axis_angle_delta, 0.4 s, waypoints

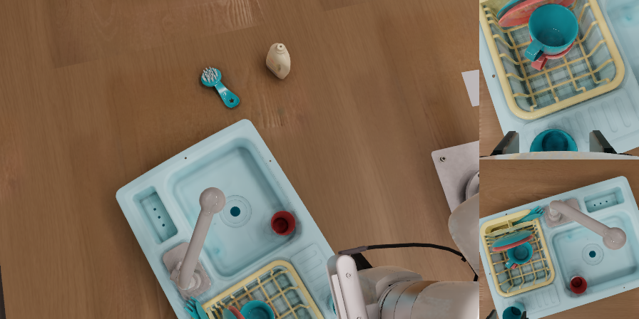R 363 123 192, 17 0 -98, 2 -100 0, 50. Camera 504 35 832, -4 -23 -97, -99 17 0

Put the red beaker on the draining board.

position: 4.4 -14.1 -4.6; rotation: 0.05 -1.00 0.04 5.0; gripper: 5.1
